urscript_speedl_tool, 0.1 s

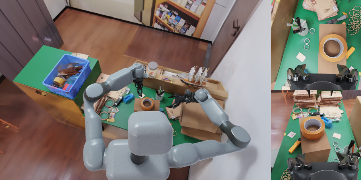R 279 1233 621, -64 74 18, 28 0 96, 89. L 60 1187 693, 17 98 -1, -7 1 -100, 88. Camera 1485, 1 86 51, 100 -1 0

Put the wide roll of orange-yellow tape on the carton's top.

halt
